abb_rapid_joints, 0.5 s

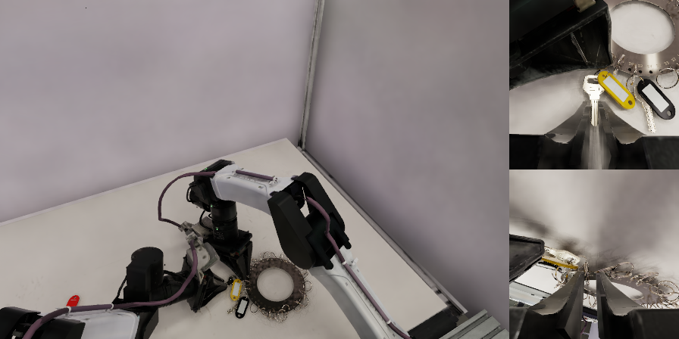R joints 20 143 120 -84 -10 -16, 353 -158 24, -30 8 -95, 52 -82 -23, 14. L joints -38 129 67 39 43 14, 346 -104 26, 9 -94 -33, -99 -10 2, 6. Camera -33 0 714, 67 -33 -66, -44 -90 0
T_ROB_R: MoveAbsJ [19.8,142.6,120.4,-83.5,-9.7,-16.3], vmax, fine, tool0;
T_ROB_R: g_MoveTo 13.7;
T_ROB_L: MoveAbsJ [-38.4,128.6,66.7,39.2,43.0,14.2], vmax, fine, tool0;
T_ROB_L: g_MoveTo 6.1;

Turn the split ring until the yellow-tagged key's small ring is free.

T_ROB_R: MoveAbsJ [19.3,142.8,121.3,-83.7,-11.9,-18.2], vmax, fine, tool0;
T_ROB_R: g_MoveTo 0.0;
T_ROB_L: g_MoveTo 0.0;
